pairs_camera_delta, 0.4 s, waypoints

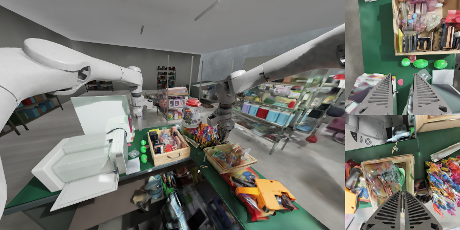R 315 160 614, 19 86 48, -23 -44 87, 5. L -240 82 718, -9 84 53, 33 53 -79, 57. Base. Camera 566, 4 -91 -41

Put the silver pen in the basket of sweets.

R: position x=+8 y=+38 z=+39 rotation rx=+1.4 ry=+1.8 rz=-10.5 grip=-5 | L: position x=+2 y=+0 z=+0 rotation rx=+0.0 ry=-0.3 rz=-0.7 grip=+2 | base forward=+0 left=+0 turn_left=+0.0
